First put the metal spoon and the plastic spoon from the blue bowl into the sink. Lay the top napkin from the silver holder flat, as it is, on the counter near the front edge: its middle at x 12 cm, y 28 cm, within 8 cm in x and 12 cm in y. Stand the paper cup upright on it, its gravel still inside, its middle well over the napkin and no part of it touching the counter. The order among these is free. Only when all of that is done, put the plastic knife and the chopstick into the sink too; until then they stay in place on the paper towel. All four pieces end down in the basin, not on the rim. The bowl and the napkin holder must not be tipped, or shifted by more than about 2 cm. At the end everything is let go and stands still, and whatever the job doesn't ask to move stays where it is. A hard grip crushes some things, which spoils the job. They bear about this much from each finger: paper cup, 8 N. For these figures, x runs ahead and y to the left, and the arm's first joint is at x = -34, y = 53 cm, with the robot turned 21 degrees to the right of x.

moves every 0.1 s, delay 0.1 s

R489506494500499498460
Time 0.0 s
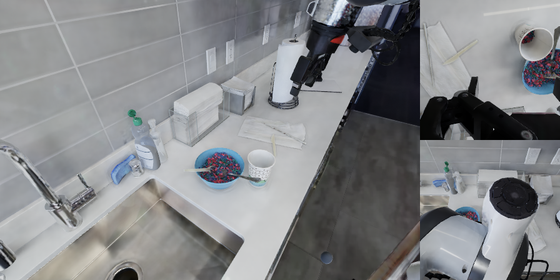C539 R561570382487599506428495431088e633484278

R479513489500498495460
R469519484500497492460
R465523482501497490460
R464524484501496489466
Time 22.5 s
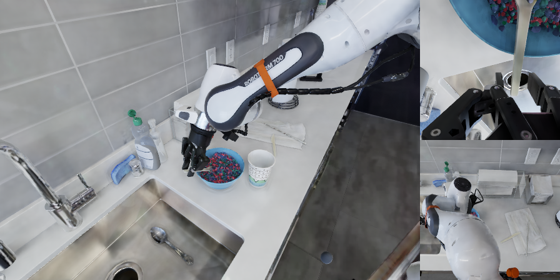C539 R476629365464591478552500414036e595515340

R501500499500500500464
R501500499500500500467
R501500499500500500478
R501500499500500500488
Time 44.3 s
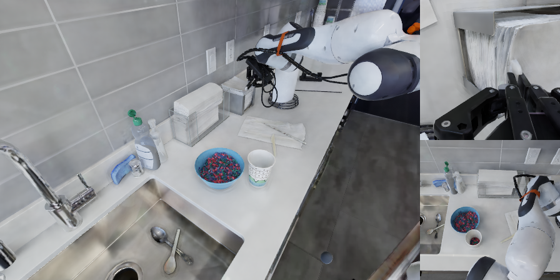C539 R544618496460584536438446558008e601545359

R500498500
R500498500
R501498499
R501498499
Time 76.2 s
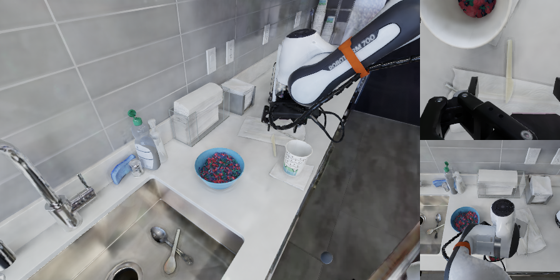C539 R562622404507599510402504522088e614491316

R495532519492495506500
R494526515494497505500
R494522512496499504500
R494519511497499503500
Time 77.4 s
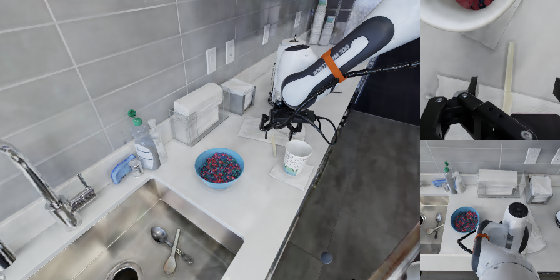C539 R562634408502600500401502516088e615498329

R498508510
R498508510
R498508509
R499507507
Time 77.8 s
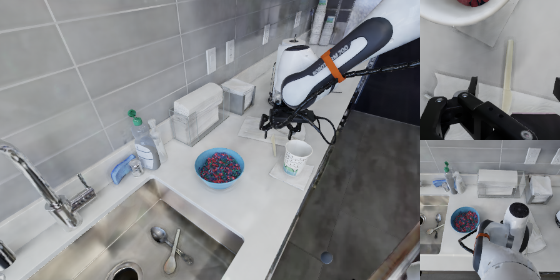C539 R562635409501600500401501515088e615499330

R499504504
hold
hold
R500497498
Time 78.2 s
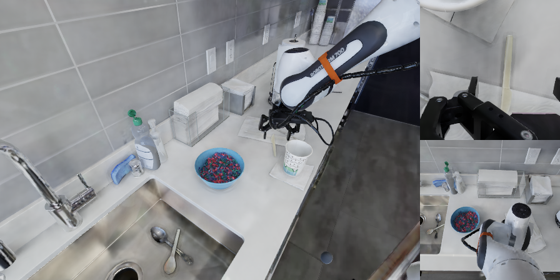C539 R562637411500600500401500516088e615500332

R500497498
R500498497
R500498497
R500498497
R500498497
R501498497
R501498498
R502498498
R502498498
R502499498
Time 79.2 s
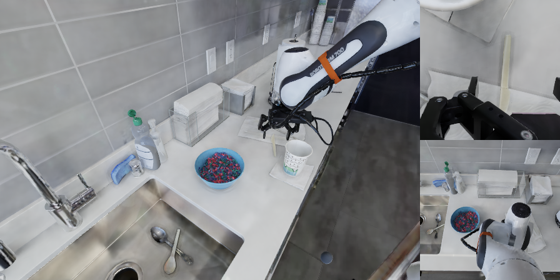C539 R561637411499600500401499515088e615500332

R502500497
R502500497
R502500498
hold
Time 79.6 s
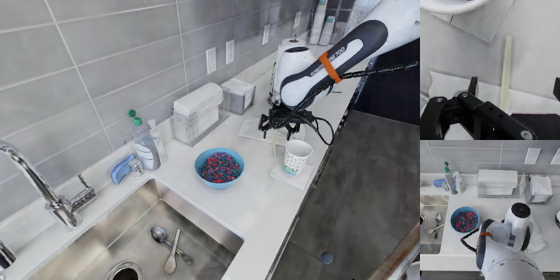C539 R562636410500600500401500515088e615500331

hold
hold
hold
R501510501499500500460
R501518501499500500460
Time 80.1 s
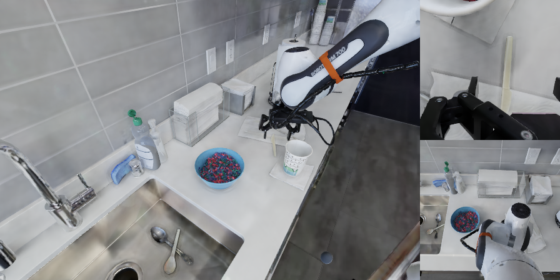C539 R562636410500600500401500516086e615500331

R500524501500500500460
R498526502500499500460
R496526504501499500462
R496524505501499500473
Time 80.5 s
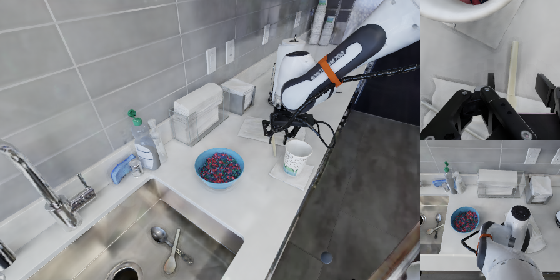C539 R563640409500600499401500516048e614501333

R496522507501500500483
R496518507501500500493
R496517508
R495517508
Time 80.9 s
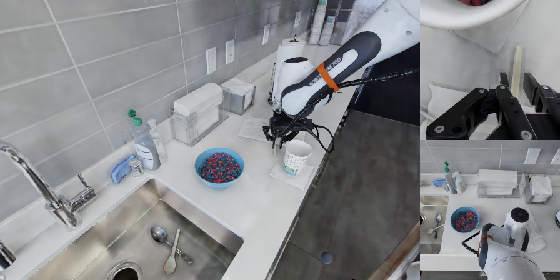C539 R563644408500600498401501515025e614503335

R495515509
R495515509
R495514509
R495512509
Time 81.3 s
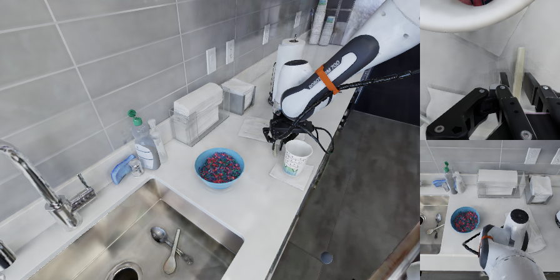C539 R564646408500600498401501515025e614503336

R494511509
R494510509
R494509509
R495508508
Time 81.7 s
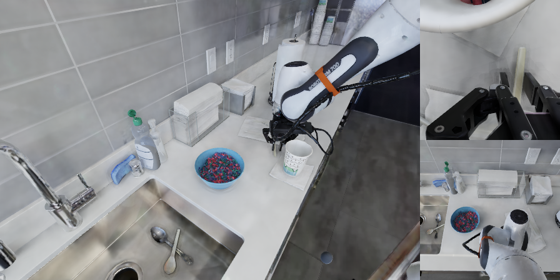C539 R563647408500600499401501515025e613504336

R496507506
R498504505
R500500500
R500500500
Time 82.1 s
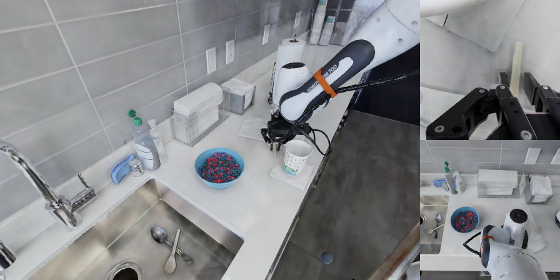C539 R562648410500600500401500515025e613505338

hold
hold
R500501499
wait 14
R500501499500500500474
R500501499500500500474
R501500498500500500477
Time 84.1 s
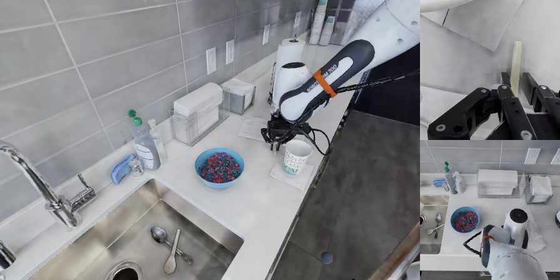C539 R562648410500600500401500515017e613505338

R502497498500500500488
R502497498500500500490
R502497498500500500490
R502497498500500500490
R502497498
R502497498
R502497498
R502497498
R502497498
R502497498
R502497498
R502497498
R501497498
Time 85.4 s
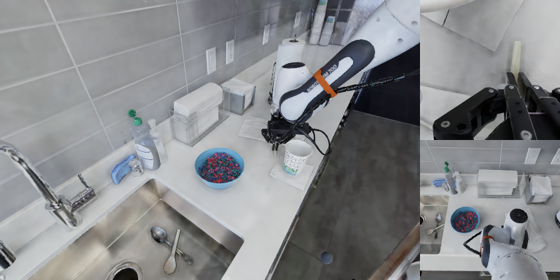C539 R563648410500600500401500515010e613505338

R501497499
R500497500
R499497501
R498497501
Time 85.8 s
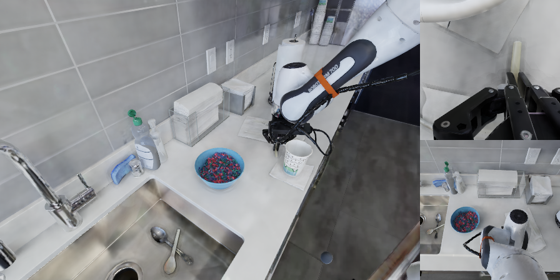C539 R563648409501600500401501515010e613505337

R498498501
R498499501
hold
hold
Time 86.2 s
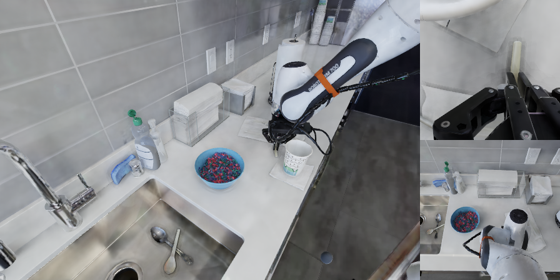C539 R563647410501600500401501515010e614504337

hold
R499493500
R499486500
R492475496
R487466491499501500490
R479465484499502499490
R473467479499503499490
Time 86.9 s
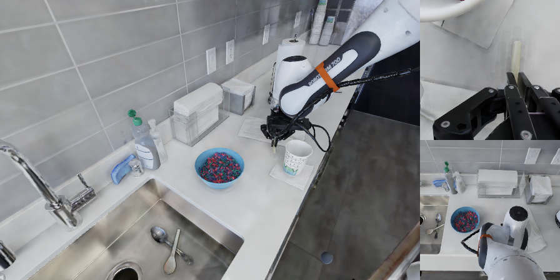C539 R560641410499600501401499516010e614502334

R469473475499505498490
R467478473499507498490
R465481473499508498490
R465483474499509498490
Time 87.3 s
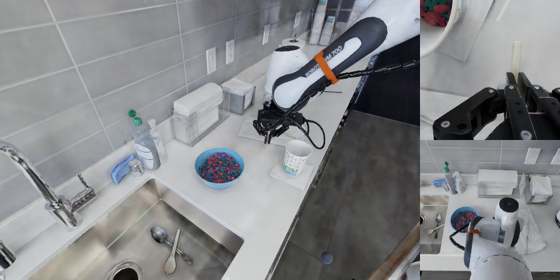C539 R550633404499600501402499519010e612499329

R465484475499510498490
R465484475499510498490
R464484476499511498490
R463484477499511499490
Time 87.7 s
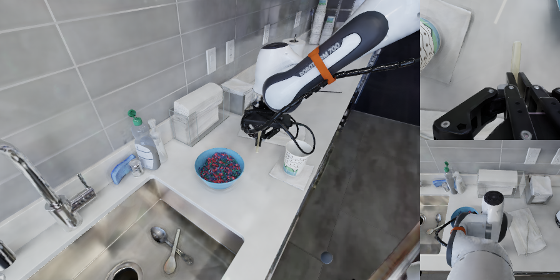C539 R539629395499600501404499527010e609497325

R462484477499511499490
R462485477499511499490
R462486477499512499490
R462487476499512499490
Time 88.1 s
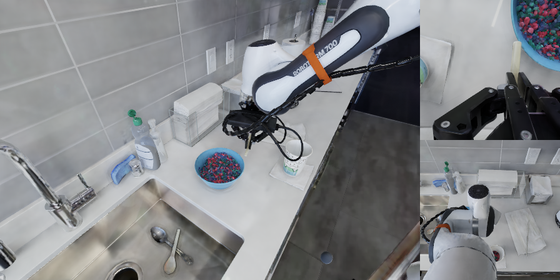C539 R528625388499600501407499536010e606496321

R462488475499513498490
R462489474499513498490
R463490474499513498490
R463492474499512499490
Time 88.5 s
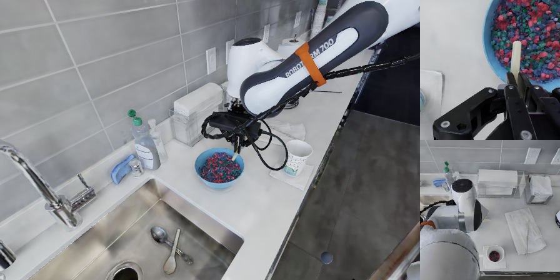C539 R518621379499600501411499546010e603496319

R464494473499513499490e482504494
R464496473499513499490e481505495
R465498471499513498490
R465499471499513498490
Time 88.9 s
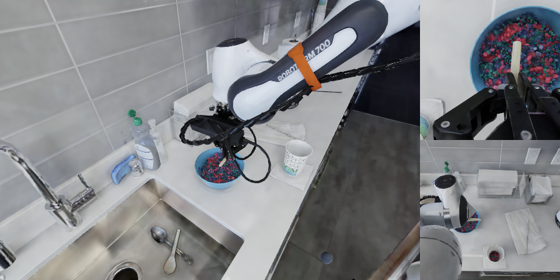C539 R508619369499600501417499555010e599496316

R466501471499513498490
R467504472499513498490
R467507472499513498490
R468510471499513498490
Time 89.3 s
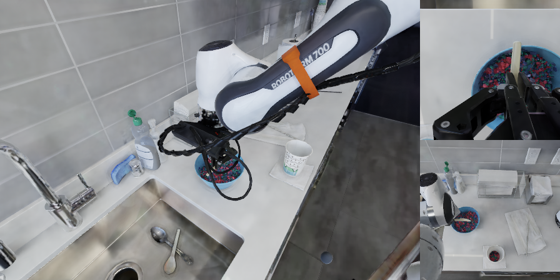C539 R499618358499600500423499564010e596496314

R468512471499513498490
R469513471500513498490
R470515471500513498490
R470516471501512498490
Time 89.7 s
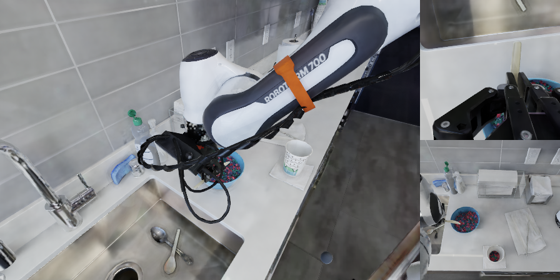C539 R491619347498600499431500572010e592498312

R471518471501512498490
R471520471501512498490
R472523471501512498490
R473526471501511498490
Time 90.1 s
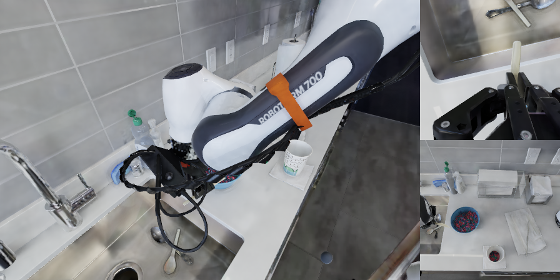C539 R485622335499600498439501580010e588499311

R474529472502511499490
R475532472502510499490
R477536473502510500490
R478539475502510501490e469521492
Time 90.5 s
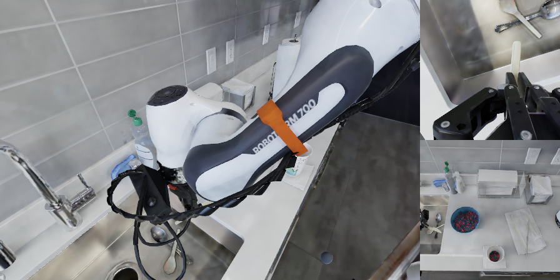C539 R481628324501600498447502585010e582502310

R481544478502509501490e469522490
R485547480502509501490
R489550481501509501490
R492551483501509501490
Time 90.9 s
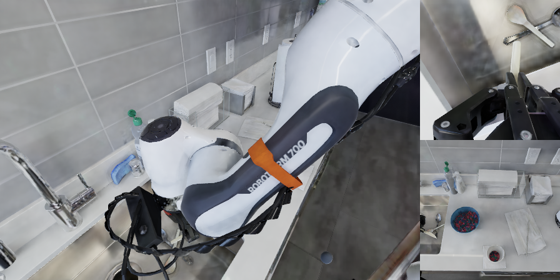C539 R479638315501600499454501589010e576506307

R496553488501507501490e471524488
R500555491502506500490e471524485
R502556493502505500490
R503556492502503501490
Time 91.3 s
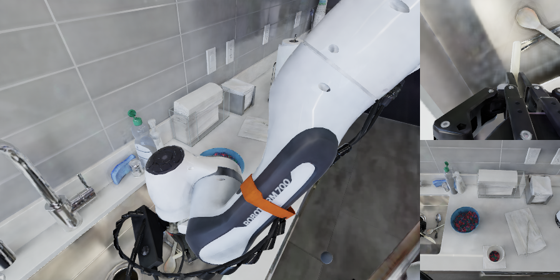C539 R479651311501600499459502591010e570512305

R502556494
R502557497e472531483
R501557499e471534481
R499553500
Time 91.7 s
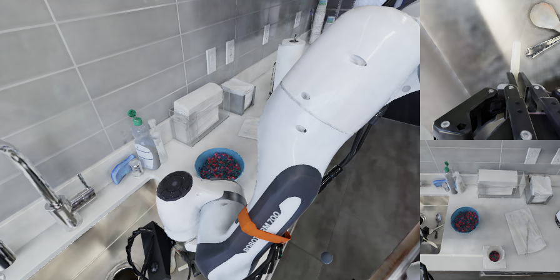C539 R482665308501600498462502592010e564518303

R496544499
R493538502
R491533504e481527485
R490530505e482526483
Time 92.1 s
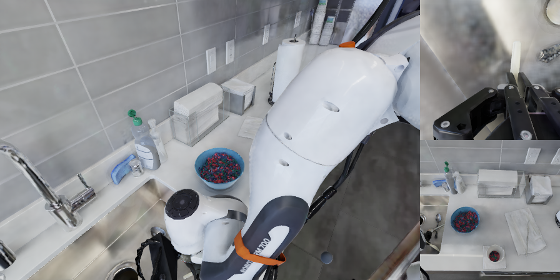C539 R484676307501600498463502593010e559524300

R490527504
R490524503
R491522503
R491520505
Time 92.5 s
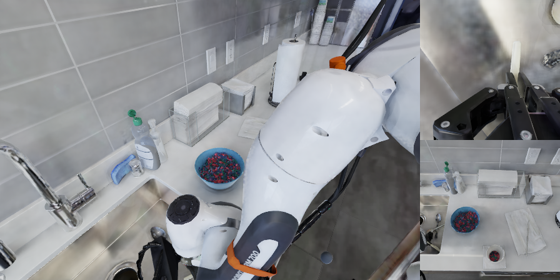C539 R483681307501600498463502593010e557527297

R492520505
R492520505e489519487
R492520504e489519486
R492517504
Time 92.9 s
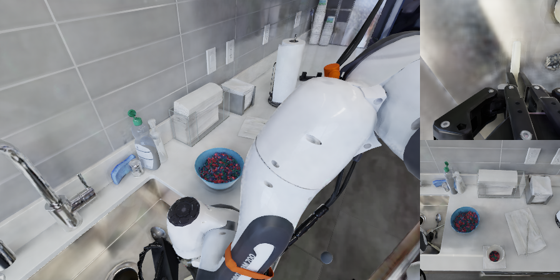C539 R483683307501600498463502593010e555529297

R492514503502498501490
R492512503
R493511505
R493511505
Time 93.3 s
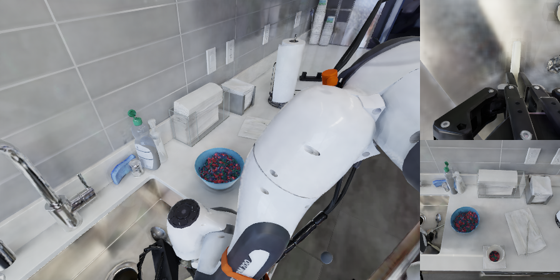C539 R483685307501600498463502593010e554531295

R494510504
R496508501
R497505500
hold
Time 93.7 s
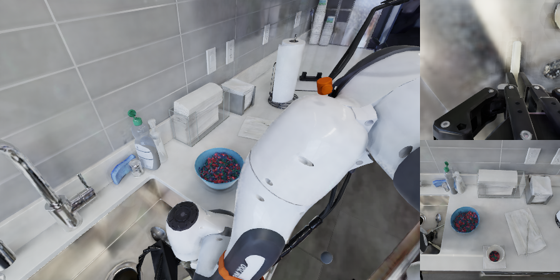C539 R481687308500600500462500592010e553533294

hold
R501497501
R502497501
R502497500
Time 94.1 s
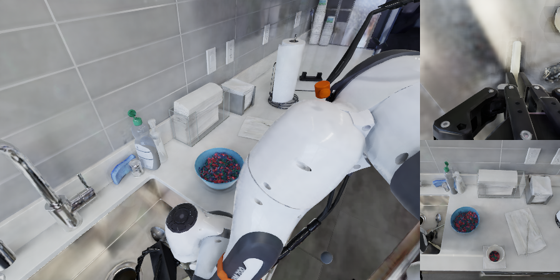C539 R481688308500600500462500592010e553534294

R502498499
R502498499
R502498499
R502498499
R502498499
R502497499500500499516
R502496499500500499516
R502492499500500499515
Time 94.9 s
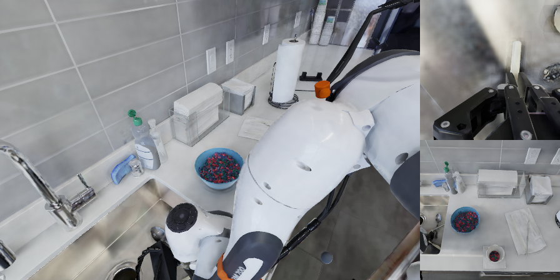C539 R481688308500600500462500592014e553534294

R503488499500500499507
R504475499
R506463499
R510453501
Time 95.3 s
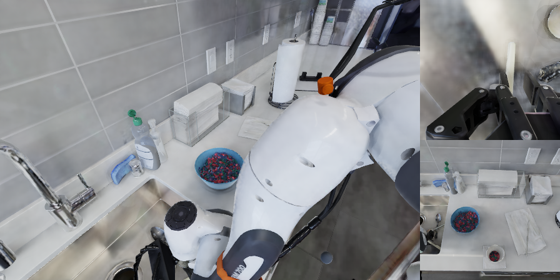C539 R479685309498600500462499592026e554532294

R513446503
R518446507e526455492
R523447510e528456493
R527451513
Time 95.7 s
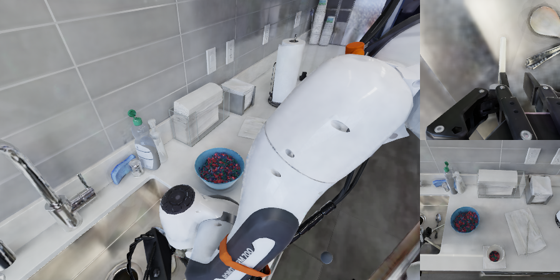C539 R479671310498600500462499592026e559522294

R530453514
R532456516500498498500
R532458517500496498500
R533460519499493498500
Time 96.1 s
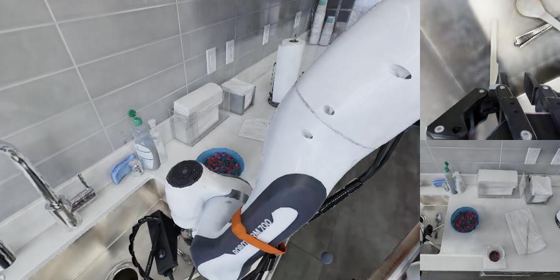C539 R485659315498600500461499592026e566512293

R533461520499491498500
R534462523500490498500
R534463524500489498500
R534465524500487498500
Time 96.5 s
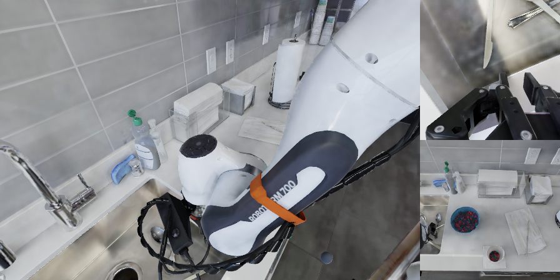C539 R491649322498600499454500589026e575504295

R534466525501486498500
R534468527501485498500
R535469527501485498500
R535471529501485498500
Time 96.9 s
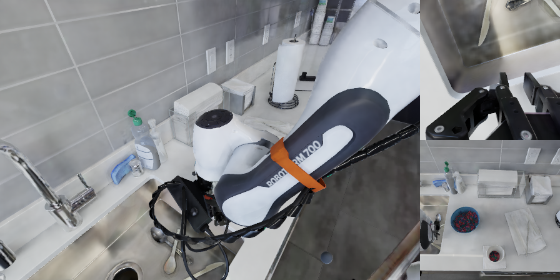C539 R499640329498600499443500582026e583498297

R535472530501484498500
R534474530501484498500
R534475531501483498500
R534477531501483498500
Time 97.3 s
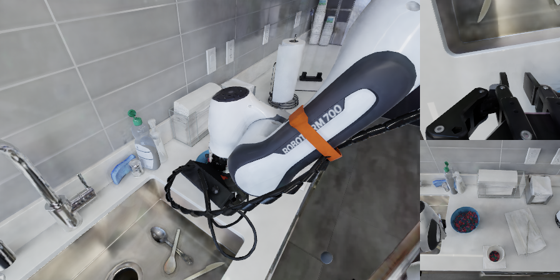C539 R507633338498600499431500573026e591494299

R534478532502482498500
R534480533502482498500
R534481533501481498500
R533483534501481498500
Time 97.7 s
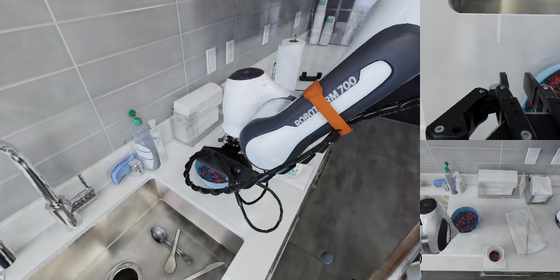C539 R515627348498600499420499560026e597491300

R533484534501481498500
R532485535501481498500
R532486534501481498500
R532487535501481498500
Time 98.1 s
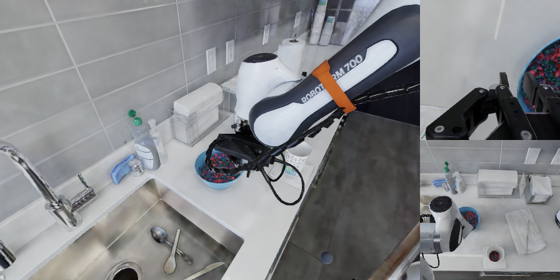C539 R523624358498600499410499544026e602490301

R532488535501481498500
R531489535501481498500
R531490535501481498500
R530491536500481498500
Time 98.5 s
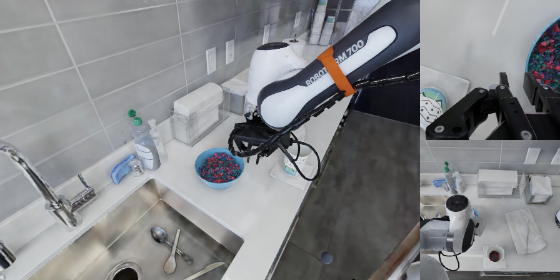C539 R531621369498600500404498526026e605489303

R529492537500481498500
R527492538500481498500
R525493539500481498500
R524495540500481498500
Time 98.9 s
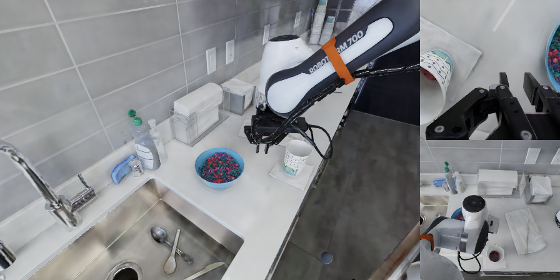C539 R540620379498600500400498507026e607489304

R523498541499481498500
R523501542499482498500
R522504543499482498500
R522507544499483497500
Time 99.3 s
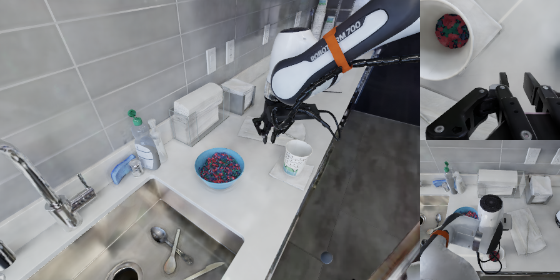C539 R548618389498600501401498488026e608490307

R522508544499483497500
R522509545499483497500
R522510545499484498500
R523511545499484498500
